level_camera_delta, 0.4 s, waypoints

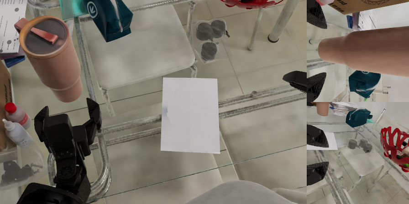R 323 738 404, -58 61 53, 71 70 -3, 32. L -211 793 378, -21 34 91, 97 0 22, 92. Camera 863, 0 90 43, 100 0 0

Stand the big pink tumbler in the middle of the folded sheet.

R500500500500500500501 L480530581500500499500
